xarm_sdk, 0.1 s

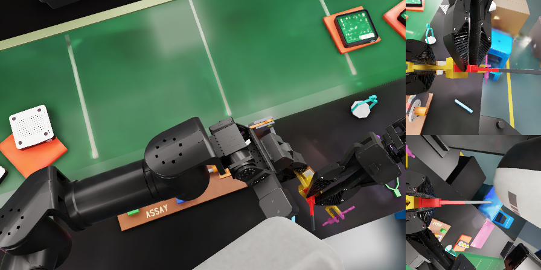R 203 -208 306, -17 82 -55, 82 43 39, 13. L 264 -208 274, -19 -56 -81, -18 83 -53, 8. Camera 153 38 1142, 28 -9 -96, -32 -95 0
right.set_servo_cartesian([202.8, -208.3, 306.3, 144.6, -47.8, 145.5])
right.set_gripper_position(124)
left.set_servo_cartesian([264.3, -207.7, 273.9, -146.6, -14.8, -177.6])
left.set_gripper_position(73)

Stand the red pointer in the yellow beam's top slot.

right.set_servo_cartesian([202.8, -208.3, 306.3, 144.5, -47.8, 145.5])
right.set_gripper_position(273)
left.set_servo_cartesian([264.9, -208.0, 274.4, -146.5, -14.8, -177.5])
left.set_gripper_position(0)
